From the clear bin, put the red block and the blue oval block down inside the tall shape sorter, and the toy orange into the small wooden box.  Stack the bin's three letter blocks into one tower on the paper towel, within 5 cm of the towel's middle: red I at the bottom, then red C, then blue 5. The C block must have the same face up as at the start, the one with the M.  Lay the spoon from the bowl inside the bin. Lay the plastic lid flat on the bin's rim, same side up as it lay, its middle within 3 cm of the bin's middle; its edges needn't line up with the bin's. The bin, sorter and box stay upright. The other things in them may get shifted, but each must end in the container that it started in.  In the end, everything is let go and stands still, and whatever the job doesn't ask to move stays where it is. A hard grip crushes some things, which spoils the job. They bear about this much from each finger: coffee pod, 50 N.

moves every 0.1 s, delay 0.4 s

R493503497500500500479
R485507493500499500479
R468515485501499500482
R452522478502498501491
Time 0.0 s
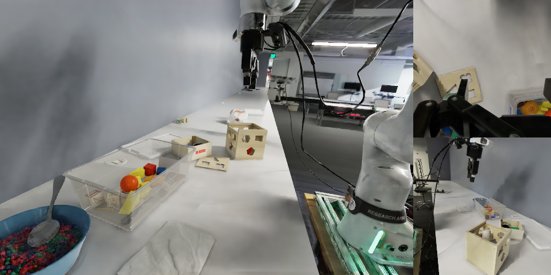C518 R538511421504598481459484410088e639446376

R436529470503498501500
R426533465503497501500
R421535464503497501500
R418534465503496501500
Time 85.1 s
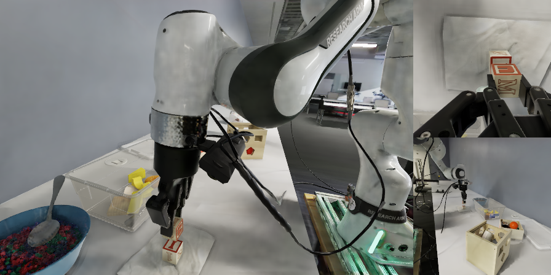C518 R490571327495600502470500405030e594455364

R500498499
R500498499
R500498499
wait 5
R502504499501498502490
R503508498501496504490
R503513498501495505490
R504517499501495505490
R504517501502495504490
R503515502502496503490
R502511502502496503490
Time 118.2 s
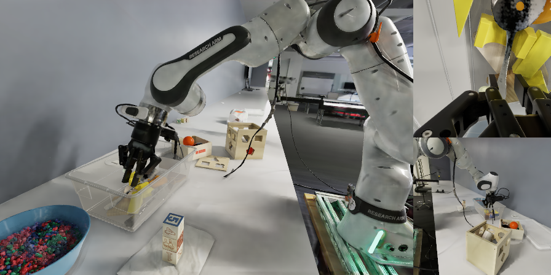C518 R452577375477591465593510464026e575468388

R509477583505505498500
R509489588506505498500
R507497590506504499500
R506500589507504500500
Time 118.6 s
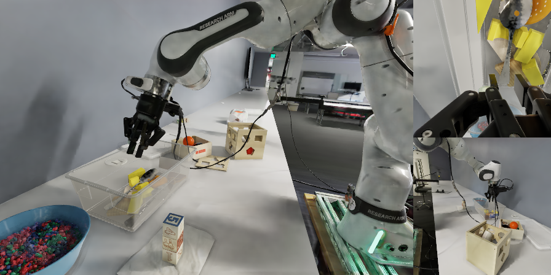C518 R453558386474592471591513461026e582462388

R504501588507504500500
R502502589507504500500
R499503589507504500500
R498504591507504500500
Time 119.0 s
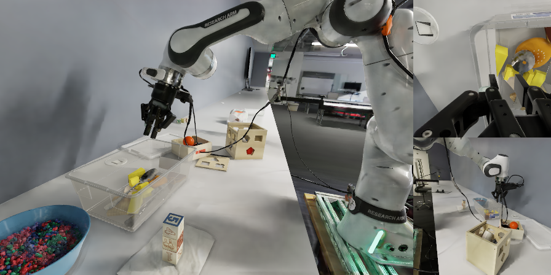C518 R457553414473594480587515454026e586461392

R497505592508503500500
R497505593508503500500
R497505593508503500500
R496506594507504500500
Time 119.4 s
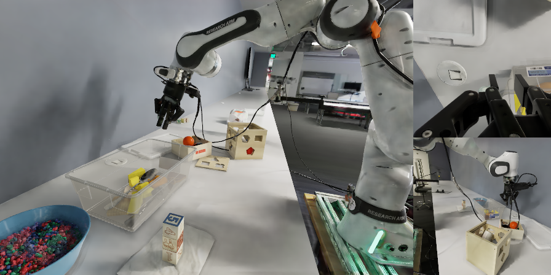C518 R461552441471595490583520448026e586463397

R496510594507503500500
R495515594506503499500
R493527588506502499500
R491537583505502499500
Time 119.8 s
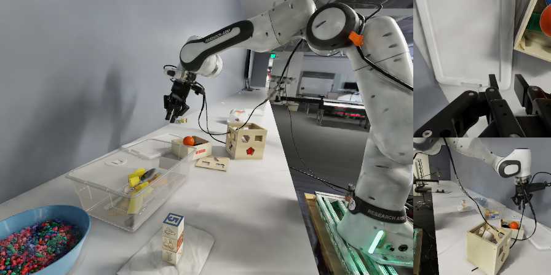C518 R464552469470595501579525444026e583468404

R488551567504501499500
R486561554504500500500
R484561536503499500500
R482556524503499501500
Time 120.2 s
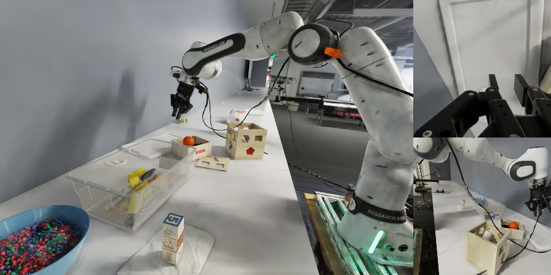C518 R466554495470595509575530441026e579477413

R483542515503498501500
R486530511503498501500
R488517508502498501500
R490508506
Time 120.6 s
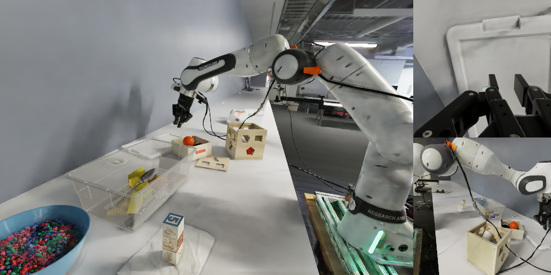C518 R466570509471595513573530439026e574490421

R491505505
R493504505
R493506504
R494507503
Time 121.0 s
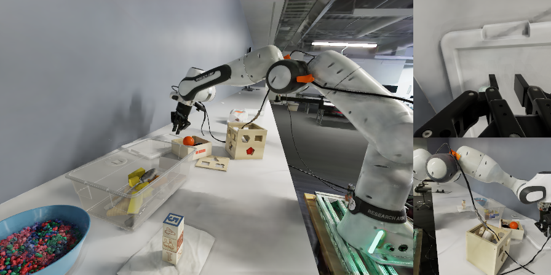C518 R464578511471595514573531439026e571497423

R495507503
R496505502
R497502501
R498499500
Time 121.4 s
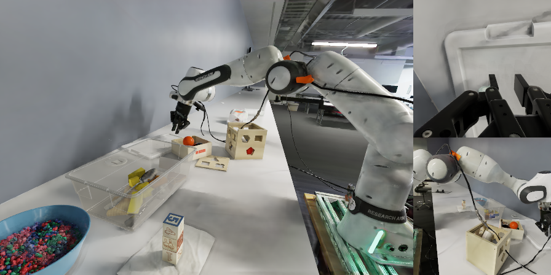C518 R463578512470594515573532440026e571498423

R499498499
R501498499
R502499499
R503500499
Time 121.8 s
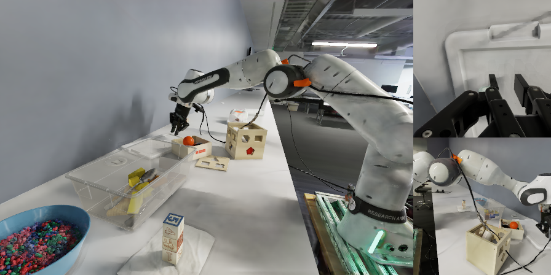C518 R462580512470594515574533441026e570500424

R503500499
R502500499
R502499499
hold
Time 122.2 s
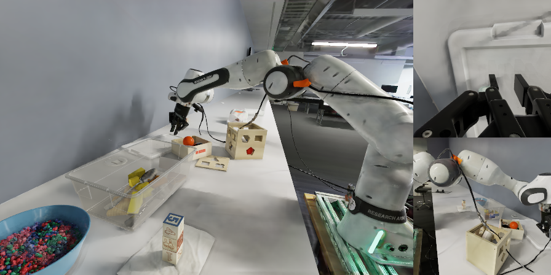C518 R461579512470594515574533441026e570501424

hold
hold
hold
hold
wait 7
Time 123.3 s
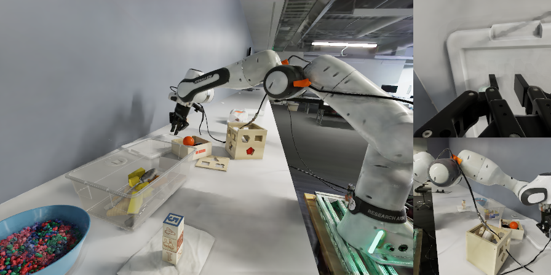C518 R462579512470594515574533441026e570501424

R501501499
R501504499500500500474
R501507499500500500474
R500507499500500500478
R499508500500500500487
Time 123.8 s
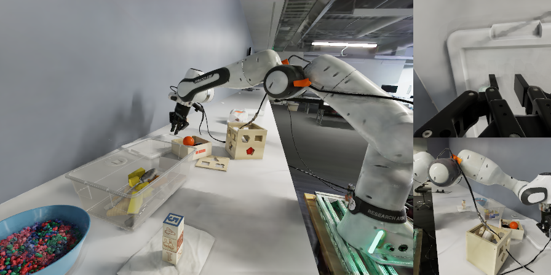C518 R462579512470594514574533441026e570501424

R498508501
R498507501
R497509502
R497511502
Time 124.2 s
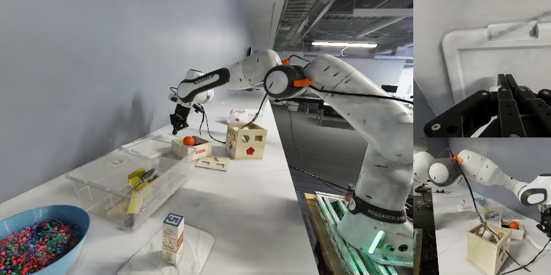C518 R463581512471595514574531441003e570500424

R496510503
R496510504
R495510505
R494510505502500502500
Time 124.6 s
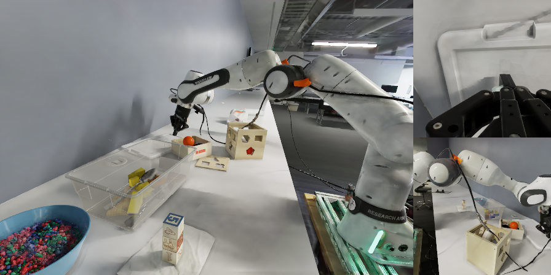C518 R463582511472595513574530441000e570500424

R493510506502500502500
R493511506503500503500
R493511507503500503500
R493511507503500503500
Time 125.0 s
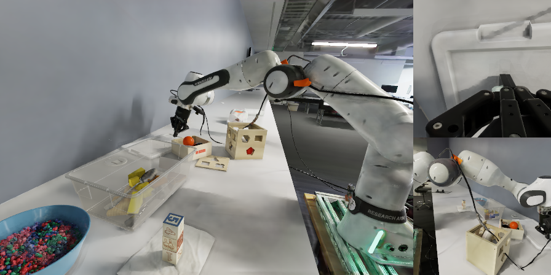C518 R464584510472595512575529441000e570501424

R493511506502500502500
R493511506502500502500
R493511507502501502500
R493511507502501502500
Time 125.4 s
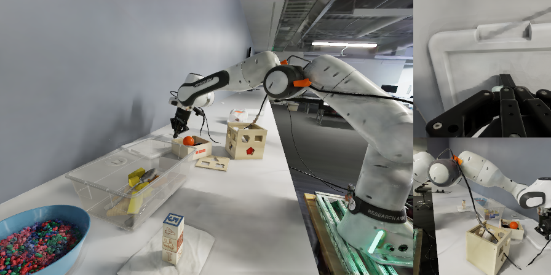C518 R464585510472595513575530441000e570501424

R493511507502501502500
R493511507502501502500
R493511507502501502500
R500500500500500500500
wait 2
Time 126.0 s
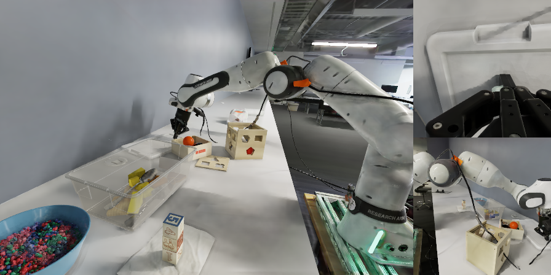C518 R464586510472595513575530441000e570501424

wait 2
R500501500
R503502506501501501500
R505502512
R510503522502502503500
R513504531503503504500
R516505539504504505500
R517507544505505506500
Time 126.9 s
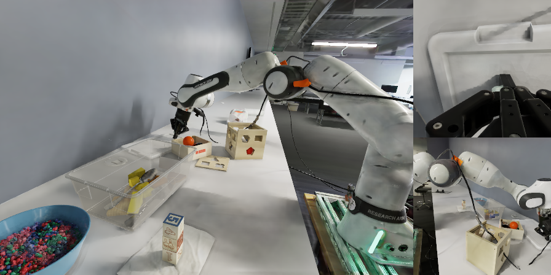C518 R464586511472595513575530441000e570501424

R511507534504504506500
R512507534504504506500
R514508535505504507500
R513508532504503506500
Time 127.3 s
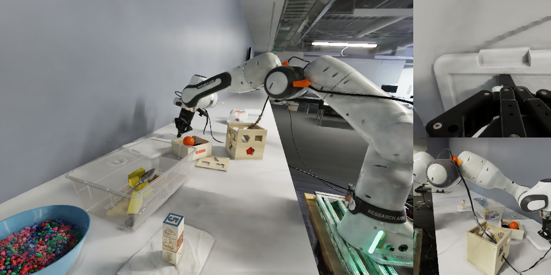C518 R469586519471594516572533439000e572501427

R518509533503504505500
R520509532501504504500
R519510531500504503500
R517510528500503503500
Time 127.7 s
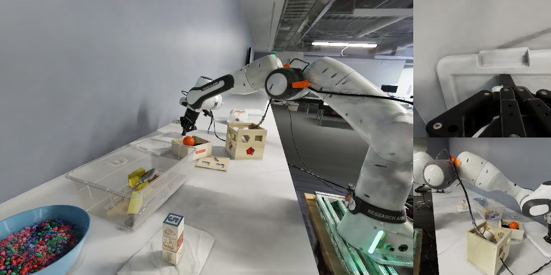C518 R474586529468592522569538438000e575502430

R513509524500503503500
R509509519500502502500
R506510516
R504510514
